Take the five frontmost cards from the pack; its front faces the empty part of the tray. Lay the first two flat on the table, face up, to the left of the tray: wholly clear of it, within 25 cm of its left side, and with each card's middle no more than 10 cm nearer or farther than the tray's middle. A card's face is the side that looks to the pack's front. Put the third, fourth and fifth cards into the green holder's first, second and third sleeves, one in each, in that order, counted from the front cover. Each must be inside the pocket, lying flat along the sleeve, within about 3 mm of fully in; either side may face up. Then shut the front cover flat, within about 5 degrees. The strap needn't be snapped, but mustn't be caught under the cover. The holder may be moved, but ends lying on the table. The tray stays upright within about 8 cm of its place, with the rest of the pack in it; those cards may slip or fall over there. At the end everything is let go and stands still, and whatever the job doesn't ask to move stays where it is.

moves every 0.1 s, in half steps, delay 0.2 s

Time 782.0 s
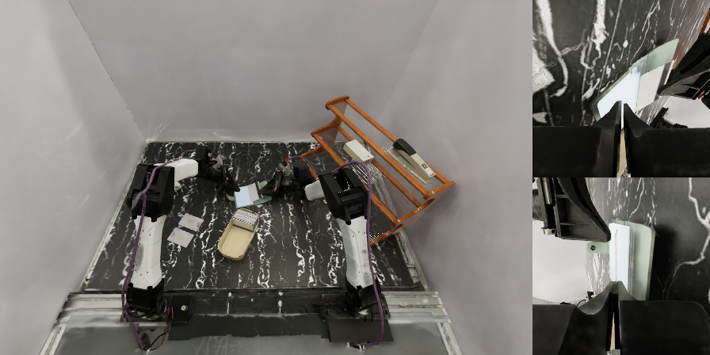C553 R493702384410531531535594506000 L468701387573566515565425515000

R502508498
R502506498
R502506498
R502506498
R502506498
R502506498
R500506498
R500506498
R500506498
R500506498
R500506498
R502506498
R504506500498502498500
R504506500
R504506500
R502506500
R504504500
R502504500
R502504500
R504504500
R504506500
R502506500
R502504500
R502504500
R502504500
R502504500
R502504500
R502504500
R502502500
R502498502500502500500
R502496502
R502494502
R502494502
R502494502
R502494502
R502494502
R502494502
R502494502
R502494502
R502494502
R502494502
R500494502
R502494502
R502494502
R502494502
R502494502
R504494504
R504494504
R502494504
R502494504
R502494504
R502494504
R502494504
R502494504
R502494504
R502494504
R502494504
R502494504
R502494504
R502494502
R502494504
R502494502
R502490504502502500500
R502486504
R502484504
R500482506504502502500
R500482506
R498482506
R496476506
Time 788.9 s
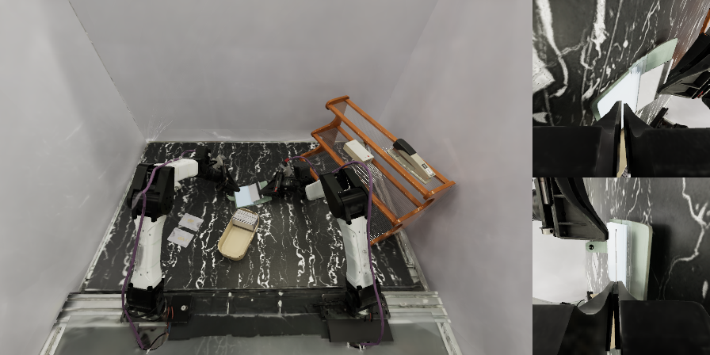C553 R494702384411533531536593505001 L468701387573566515565425515000

R490464507507498508500
R490464507507498508500
R490464507507498508500
R492464507507498508500
R492466507507498508500
R492466507507498508500
R493466509506500506500
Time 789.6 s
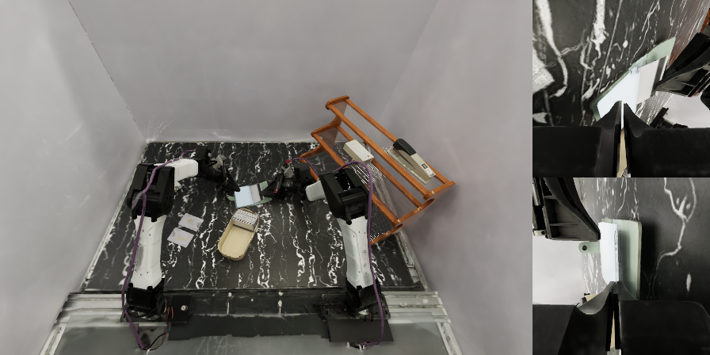C553 R495704384412535532538593503001 L468701387573566515565425515000

R493468509508498505500
R493470509508498505500
R494472506508498505500
R494478506508498503500
R494482504506498504500
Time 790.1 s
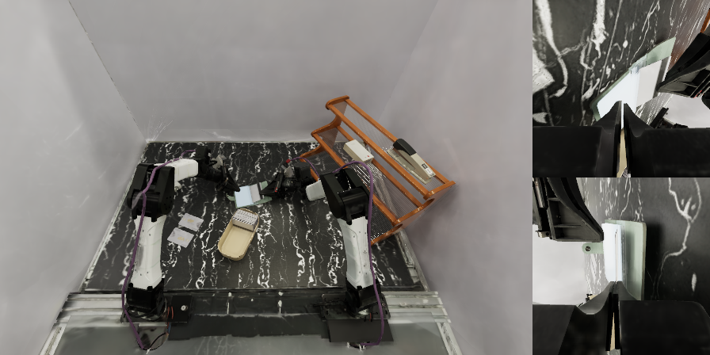C553 R495703384412534533537593502000 L468701387573566515565425515000

R496490502504498502500
R498496500
R498498500
hold
R494498496500496500500
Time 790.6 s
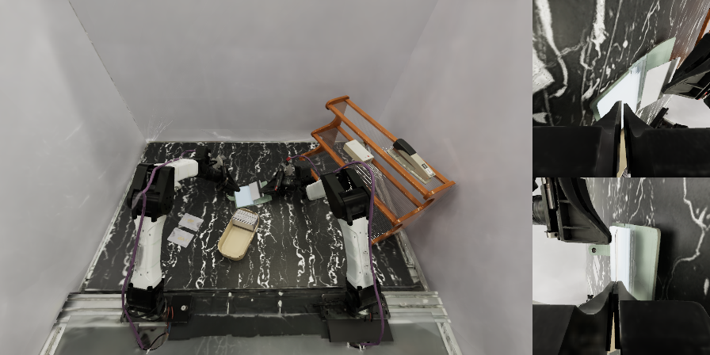C553 R494700385411532534536593505000 L468701387573566515565425515000

R492500495
R491500493
R493504490498496500500
R493504492
R493504492
R493506492
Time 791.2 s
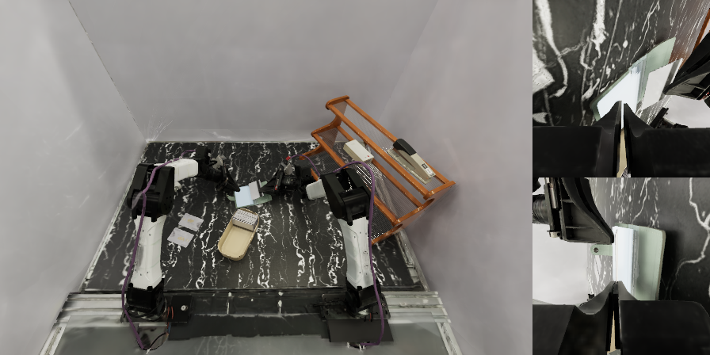C553 R494700385411531533535594506001 L468701387573566515565425515000

R496506494
R496506494
R496506494
R496508494
R496506496
R498506496
R500506498
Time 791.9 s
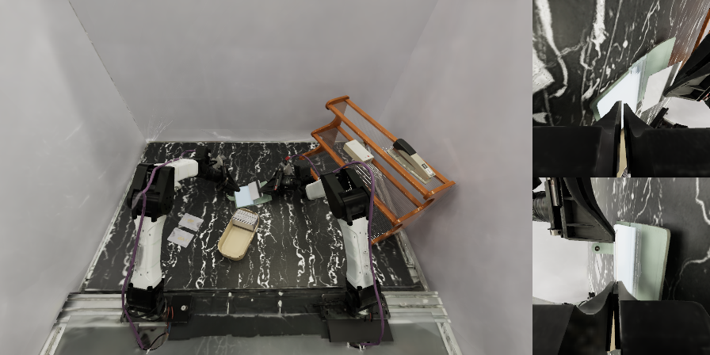C553 R493699385410531532535594506001 L468701387573566515565425515000

R502508498
R502508498
R502508498
R502508500
R502506498
R502506500
R502506500
R502506500
R502504500
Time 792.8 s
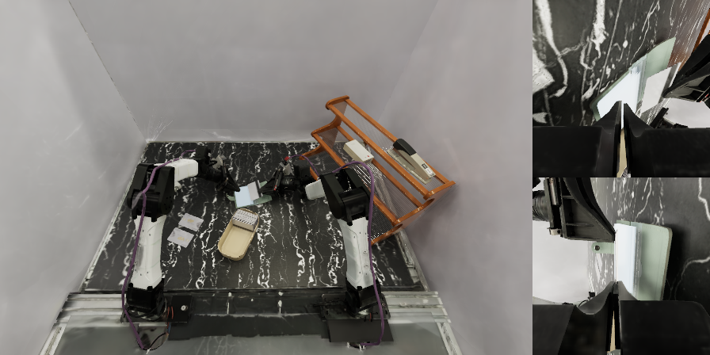C553 R493700384410531532535594506001 L468701387573566515565425515000

R506506502
R508510503498502500500
R510512503
R510514503
R508514501
R506514502
R506514502
R506514502
R506512502
R504508502
R504502504
R504498504
R502498504
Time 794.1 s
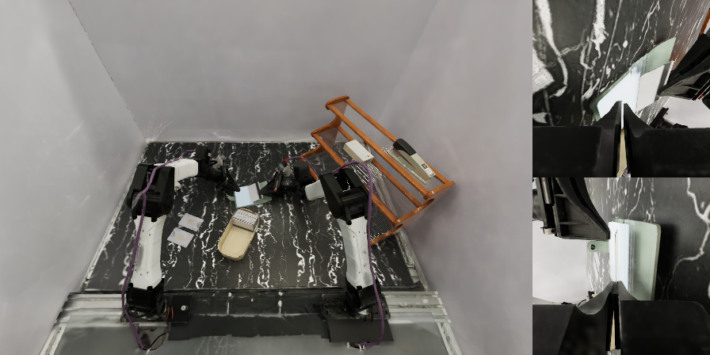C553 R493702384410532531535594505001 L468701387573566515565425515000

hold
hold
hold
hold
hold
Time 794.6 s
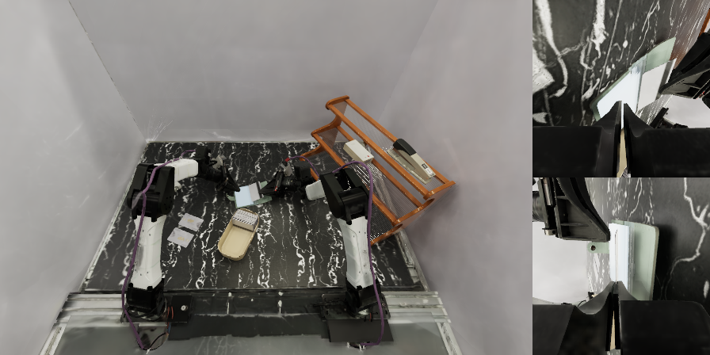C553 R494701385411532532535594505001 L468701387573566515565425515000

hold
R496500496
R494500494
R494502494
R496504494498500498500
R498506494
R498508494
R498508494
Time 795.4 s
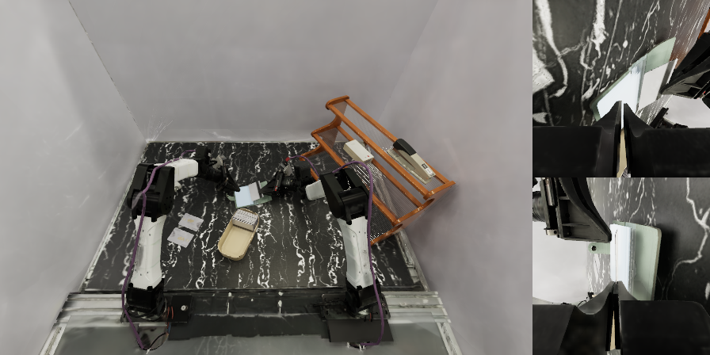C553 R494701385410531532535594506001 L468701387573566515565425515000

R498508494
R500508496
R500508496
R500508496
R500508496
R500508496
R500508496
R500508496
R500508496
R500506496
R500506494
R500506496
R498504496
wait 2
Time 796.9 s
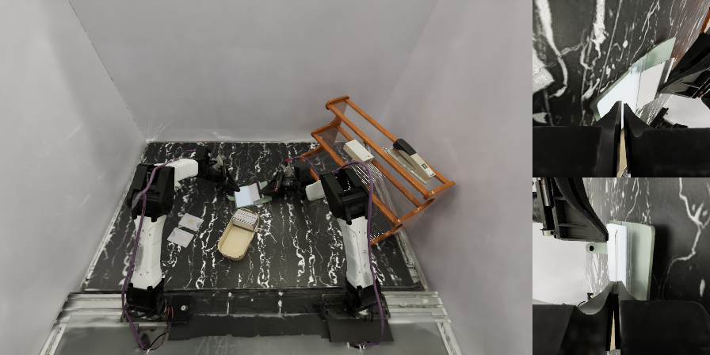C553 R494702384411532532535593505001 L468701387573566515565425515000

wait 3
R500494502
R498492502
R498488504
R498486506504500502500
R498484506
R499484508
R498484506
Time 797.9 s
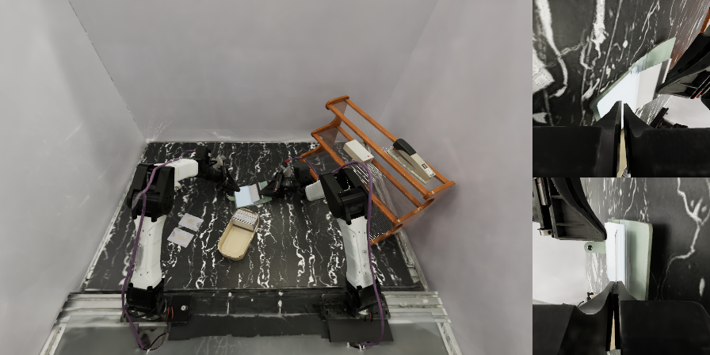C553 R494703384411533532536593504001 L468701387573566515565425515000

R498484506
R498484506
R498484506
R498484506
R498484506
R496484506
R498486506
R498486506
R498486504
R498486504
R498488504
R498488504
R498488504
R498488504
R498488502
R498488502
R498488504
R498490502
R498490502
R498490502
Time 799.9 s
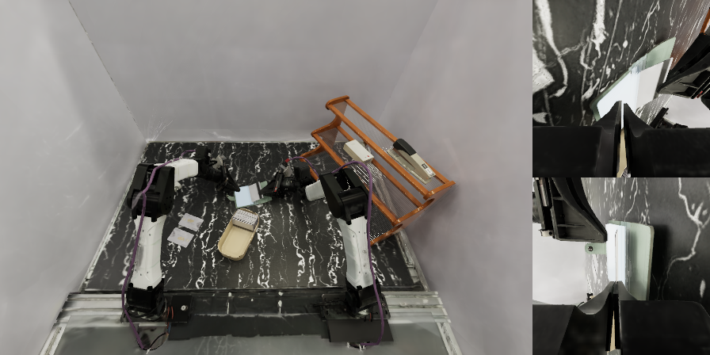C553 R494702385411533533536593505001 L468701387573566515565425515000

R498490502
R498490500
R498492500
R498492500
R498492500
R498492500
R498492500
R498492500 L498502502
R498492500
R498494500 L498502502
R498494500
R498494500
R498494500
R498494500
R498496500
R498496500
R498496500
R502510500
R510544493489502493500
R513566489483504489500
R500500500500500500500
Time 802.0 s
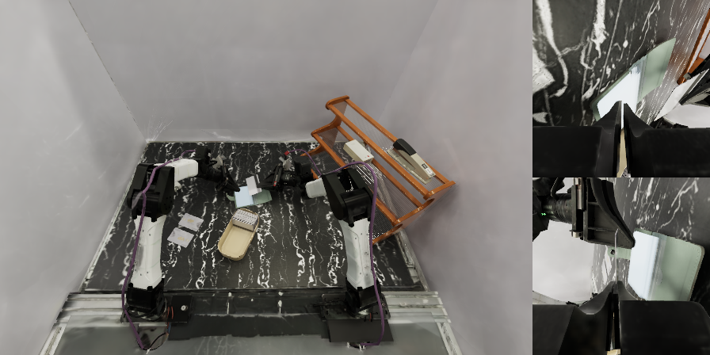C553 R492692387409525533531594513000 L468701387573566515565425515000

R500500500
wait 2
R504508500498500498500
R510516497494502494500
R512520497491502493500
R514526495489502491500
R516528497491504491500
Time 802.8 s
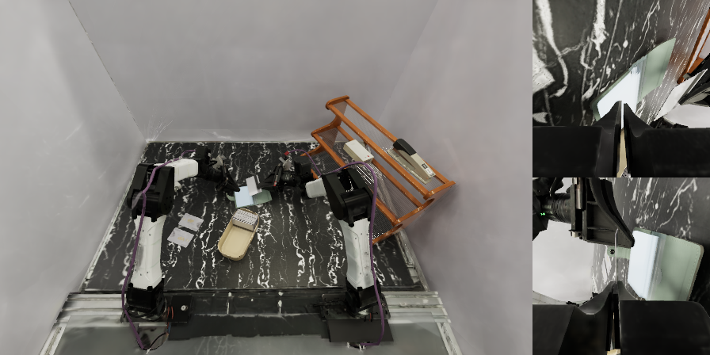C553 R492693386409526533531594512000 L468701387573566515565425515000

R518528497491504491500
R516528499493504490500
R514528499493504490500
R510530497493504492500
R506530498495504492500
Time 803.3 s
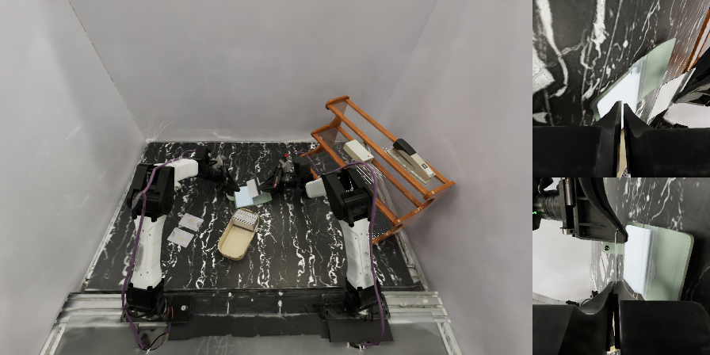C553 R492695385410529531533594508001 L468701387573566515565425515000

R504532498496504494500
R506536500496504494500
R506534500496504494500
R506534500496504494500
R506534500496504494500
R506534500496504494500
R506534500496504494500
R506532498496504494500
R506524498
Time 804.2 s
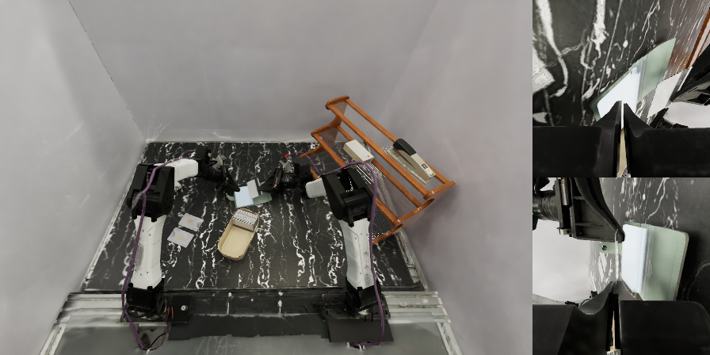C553 R493697385410531531535594507001 L468701387573566515565425515000

R504514496
R504506496
R502504496
hold
hold
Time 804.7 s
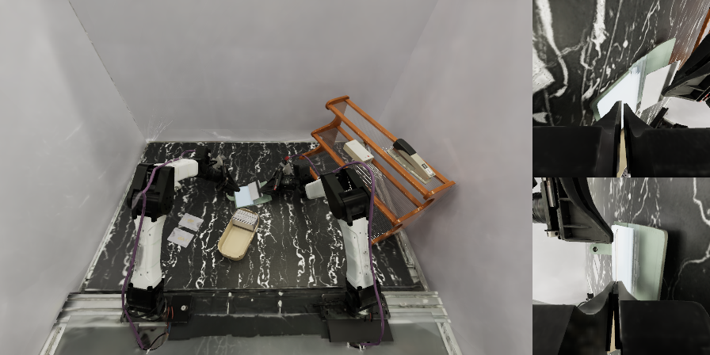C553 R493700385411533532537593506001 L468701387573566515565425515000

hold
R504500500
R506500502
R506502502
R506502500498498502500
R504502500
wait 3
R502496498
R502496500
R502496502
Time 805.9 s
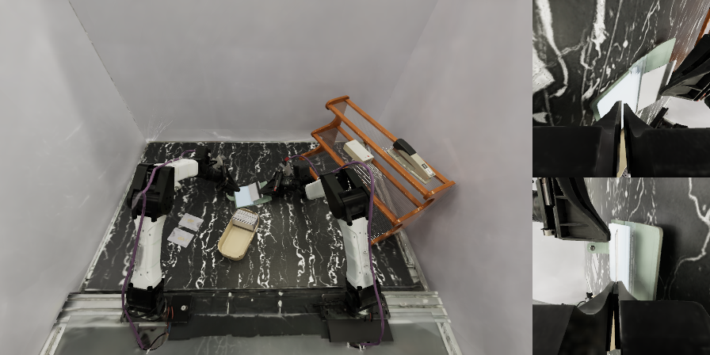C553 R493701384411533532537593505001 L468701387573566515565425515000

R502496504
R502498504
R500496504
R498496504
R498496504
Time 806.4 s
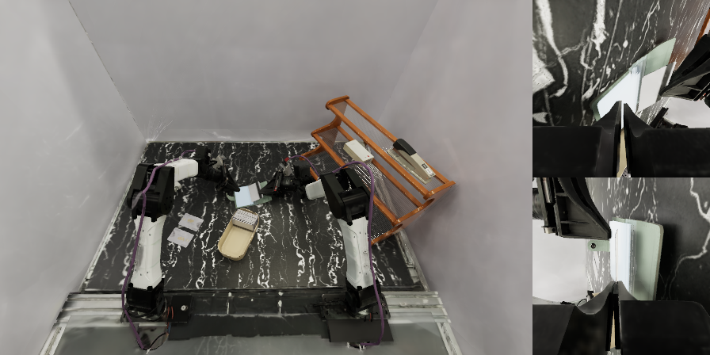C553 R494701384411533531536593505001 L468701387573566515565425515000

R498496502
R498496504
R498496504
R498498504
R498502502
R498504502498500500500
R498508500
R498506500
R498506498
R498506498
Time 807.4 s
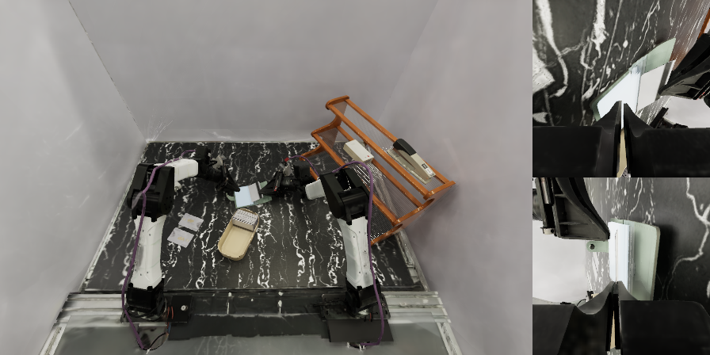C553 R493701384411533530536593505001 L468701387573566515565425515000

R500504498
R500504498
R500506498
R498504498
R500504498
R500504498
R500504498
hold
R500504498
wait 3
R502504500
R504504502
R502506500
R502506500
R502506500
R502506500
R502506500
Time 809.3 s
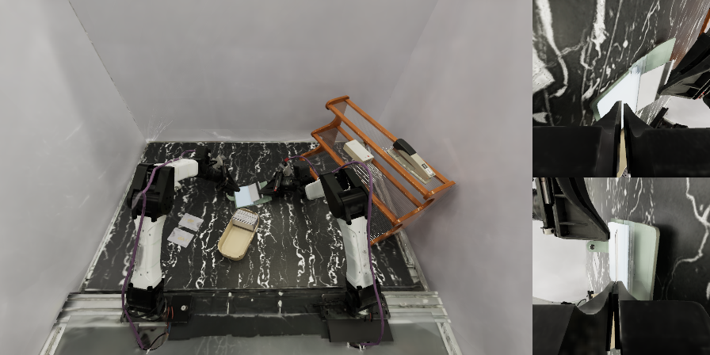C553 R493702384410532530535593505001 L468701387573566515565425515000

R502506500
R502504500
R502504500
R502504500
R502504500
R502504500
R502504500
R502504500
R502504500
R502504500
R502504500
R504504502
R504504502
R504504502
R504504502
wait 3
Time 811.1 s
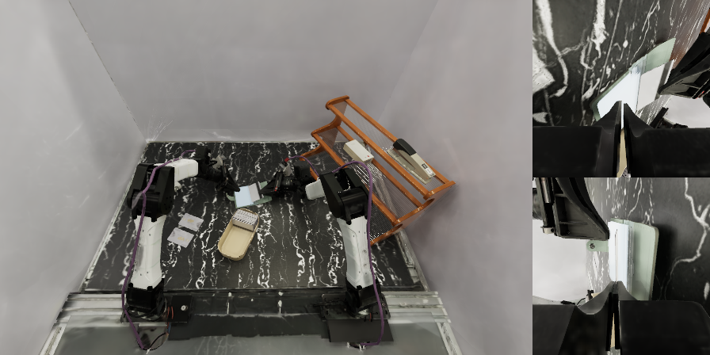C553 R494702384410532530535593505000 L468701387573566515565425515000

R498494500
R496484502
R496484502
R496484502
R496484502
R496484502
R496484502
R496486502
R496486502
R498482502
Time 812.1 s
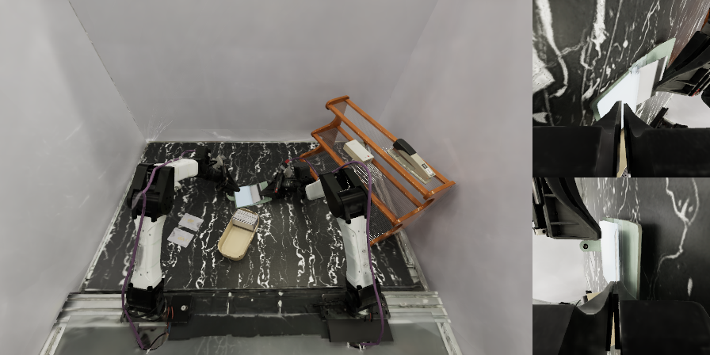C553 R494704384411534530537593503000 L468701387573566515565425515000

R500478502504498504500
R500476504504498504500
R500472504506498504500
R494472502506496504500
R488470501506496504500
R486472501506496504500
R486474501506496504500
R490474503506498504500
R490474503506498504500
R490474503506496504500
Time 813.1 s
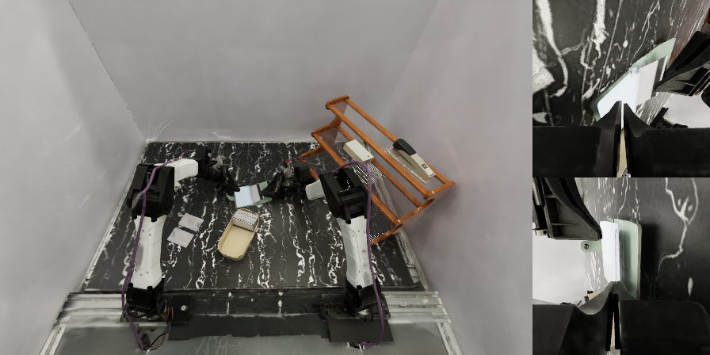C553 R494704384411534530536593502000 L468701387573566515565425515000

R490474503508496503500
R490474503508496503500
R490474503508496503500
R490476503508496503500
R492480505506498502500
R494486502506498502500
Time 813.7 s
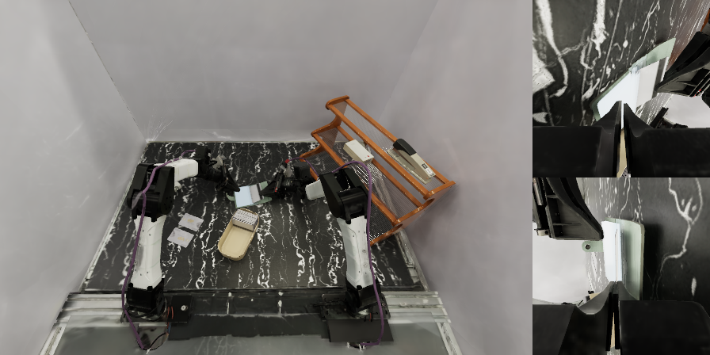C553 R494703384411534530536593502000 L468701387573566515565425515000

R496488502
R496490502
R496490502
R496490502
R496490502
R496490502
R496490502
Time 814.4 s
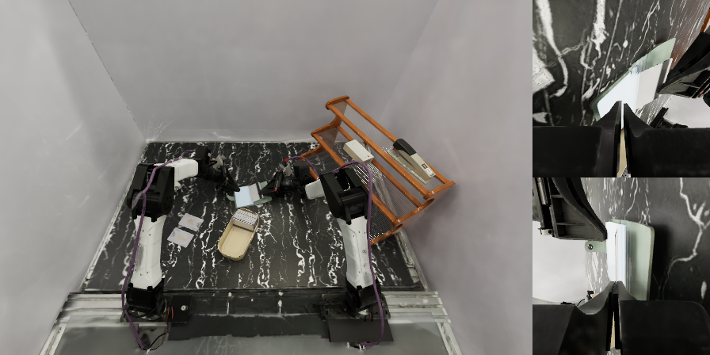C553 R494702384411533530536593504001 L468701387573566515565425515000

R496492502
R496492502
R496492502
R496492502
R496492502
R496492500
R498492500
R498492500
R498492500
R498492500
R498492500
R498494500
R498494500
R498494500
R498494500
R498494500
R498496500
R498496500
R498496500
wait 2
R504500502
R508504505502502502500
R512506505
R516508505
R518506505500502502500
R518502505
R518498505
R518494505
R512492503
R506492500 L498502502
R506494500 L498504502
R506500500
R514538497492504495500
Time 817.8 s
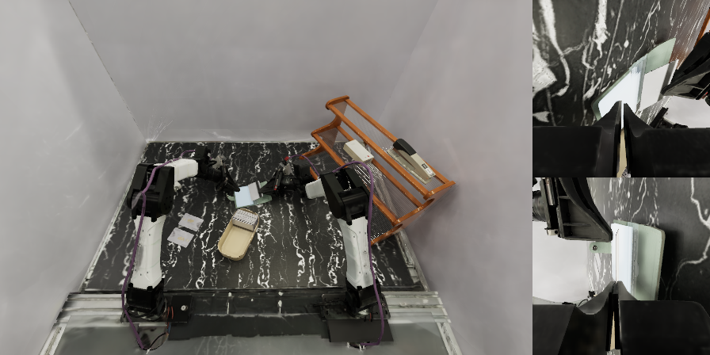C553 R493698385410530531534594507000 L467701387574566515564425515000

R526582492479506487500
R531606490471508484500
R531608490469508484500
R531608490469510484500
R532608492469510484500
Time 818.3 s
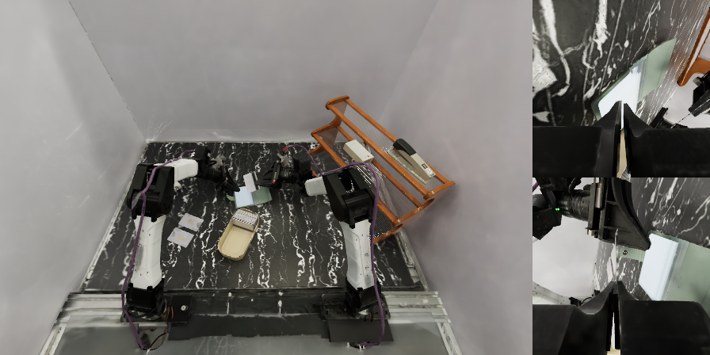C553 R489687386407522530528594519000 L467701387574566515564425515000

R532608492471510484500
R532608492471510484500
R532608492471510484500
R527604488471508484500
R523590488473508486500
R519562489479506489500
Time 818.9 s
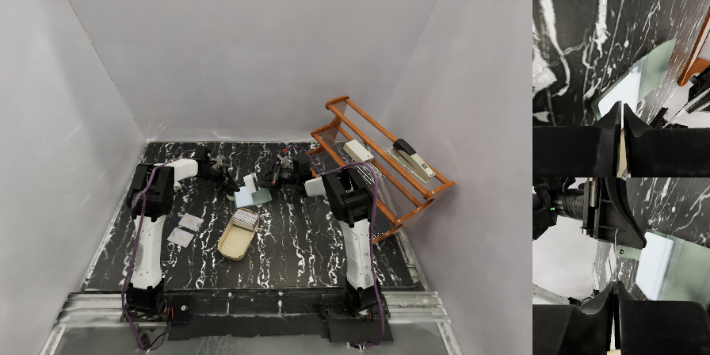C553 R490691386408524530529594516001 L467701387574566515564425515000

R512528495490504495500
R504502500
R498494500
R498492500
R498492500
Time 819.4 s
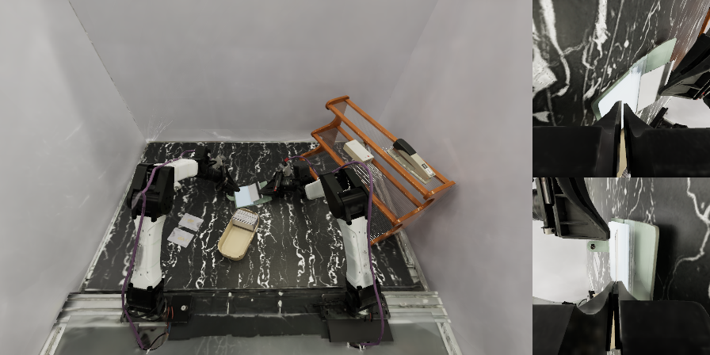C553 R493701384410533530535593504001 L467701387574566515564425515000

R498492500
R498492500
R498492500
R498494500
R498494500
R498494500
R500492502
R502492504
R502494504
R502494504
R502494504
R502496502
R502498502
R502500502
R500502500
R500504500
R500506500
R500508498500498500500
R500508498
R500508498
R500508498
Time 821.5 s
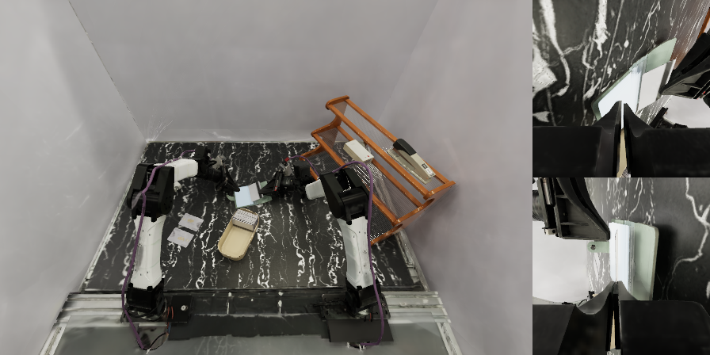C553 R494701384410532531535593505001 L467701387574566515564425515000

R500508498
R500508498
R500508498
R500508498
R500508498
R500506498
R500504500
R498504500
R498504500
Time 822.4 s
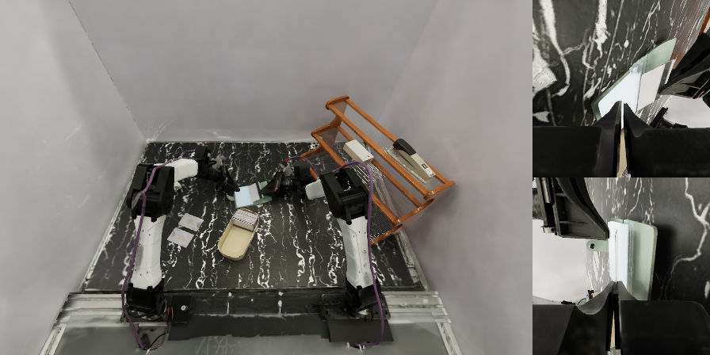C553 R494702384410532530535594505001 L467701387574566515564425515000

R498504500
R498504500
R498504500
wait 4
R496504498
R494502494
R492502495
R492502495498500498500
R492502495
R489502493
R489502493
R489502493
R489504493
R490502495
R491502493
R491502493
R496502494
hold
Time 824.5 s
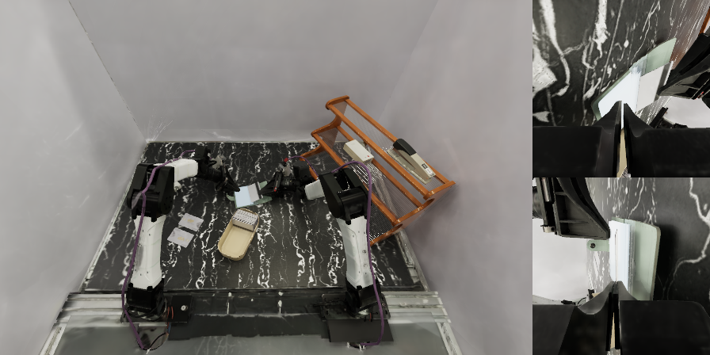C553 R493702384410532529535594505000 L467701387574566515564425515000

R506502500
R506502502
R506502502
R506502502
R506502500
R506502500
R506502500
R506502500
R504502500
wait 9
R502498500
R502494500502500500500
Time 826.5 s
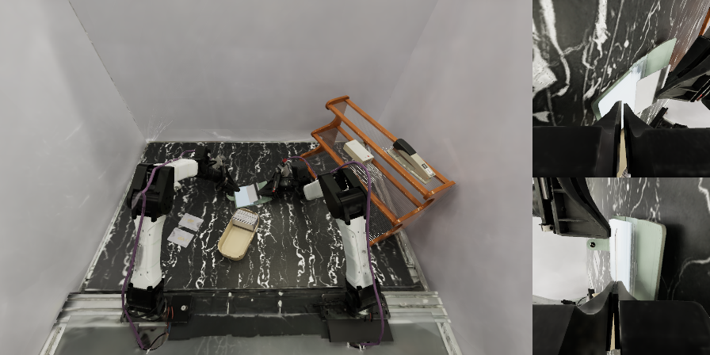C553 R491702383410532528535594505000 L467701387574566515564425515000

R504494504
R506492506
R509492509502502502500
R511492511
R511492511
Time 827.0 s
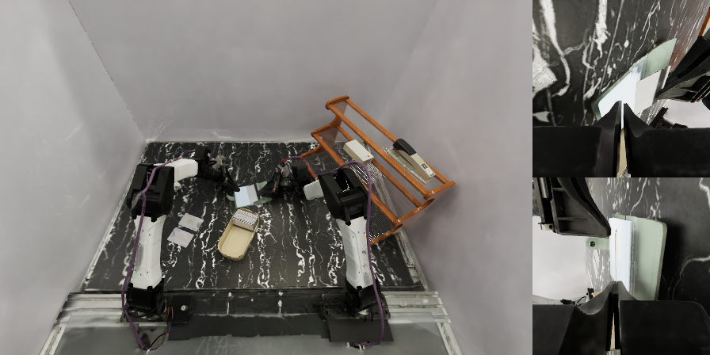C553 R492702383410533528536593505000 L467701387574566515564425515000

R511490513
R511490513
R511490515502504502500
R511490515
R509490515
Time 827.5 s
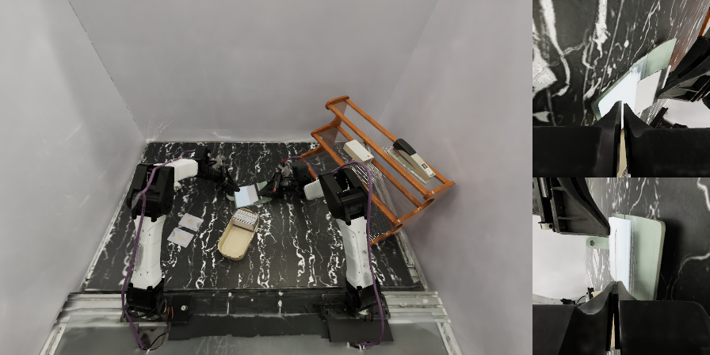C553 R492702383410533528535593505000 L467701387574566515564425515000

R509490515502504502500
R509490515502504502500
R509490513
R505490514
R501492512
R499492508
R494490506
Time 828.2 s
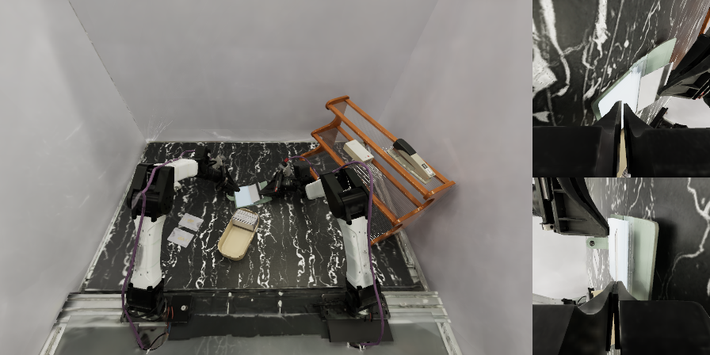C553 R494702383410533529536593504000 L467701387574566515564425515000

R490482501506496506500
R488480499507496508500
R488480499507496508500
R490482499507496508500
R492484499506496506500
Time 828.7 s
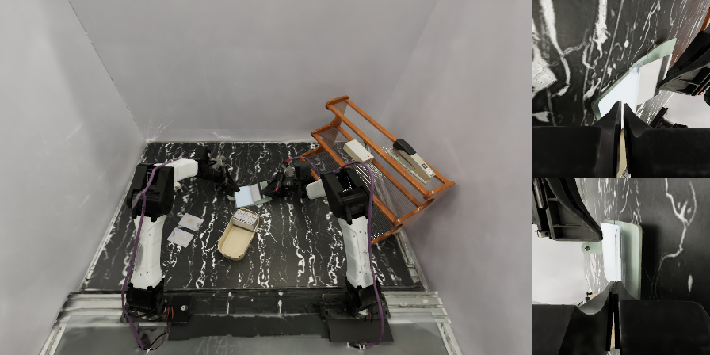C553 R495703385412535532538593502000 L467701387574566515564425515000

R496490498504496504500
R496494496
R498496496
hold
hold
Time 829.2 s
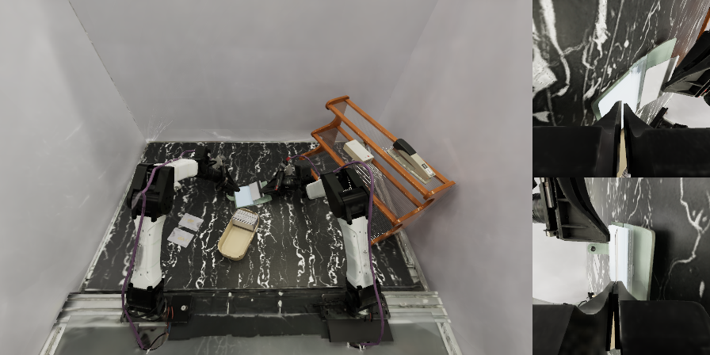C553 R494701385411532532535593505001 L467701387574566515564425515000

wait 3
R498500498
R496500498
R496500496
R496500498
R496500498
R496500498
R496500498
R496498498
hold
hold
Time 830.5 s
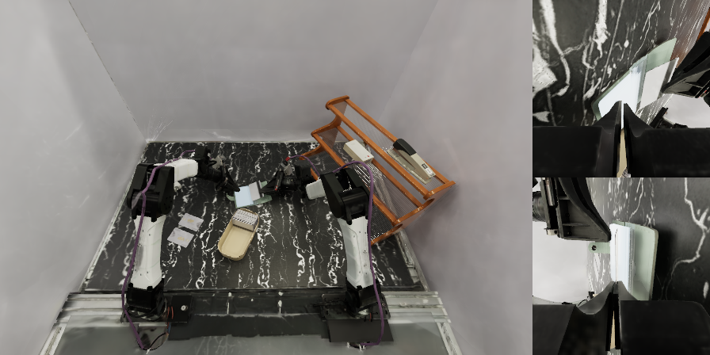C553 R494701385410532531535594505001 L467701387574566515564425515000

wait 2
R502502502
R502504502
R502506500
R502506500
R502508500
R502510500498500500500
R502510500
R502510500
R502510500
R502510500
R502510500
R502508500
R502508500
R502508500
R502508500
R502508500
R502508500
R502508500
R500504500
hold
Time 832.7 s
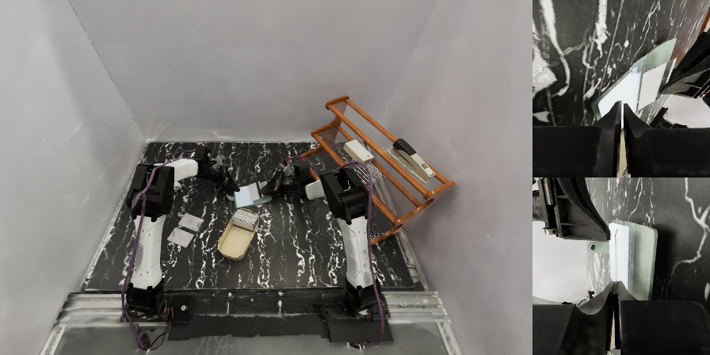C553 R494702385410532531535594505001 L467701387574566515564425515000

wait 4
R500496502
R498496502
R498496502
R498496502
R500496504
R500496504
R500496502
hold
hold
hold
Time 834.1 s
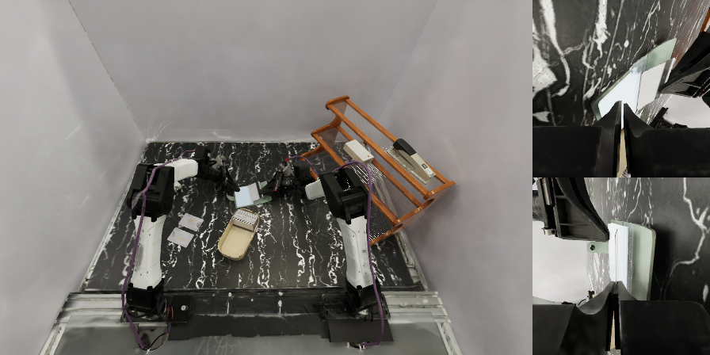C553 R493702385410532530535594505001 L467701387574566515564425515000

hold
R500502498
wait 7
R502504498
R502504498
R500504498
R500502496
R500502498
R502502498
R502504498
R502504498
R500504498
R500502498
R500502498
hold
hold
hold
hold
hold
R500500500
R498500498
R496500498
R496500498
R496498498
R494498498500498500500
R494498498
R494498498
R494498498
R494498498
R494498498
R496498498
R496498498
R496498500
R496498500
hold
hold
hold
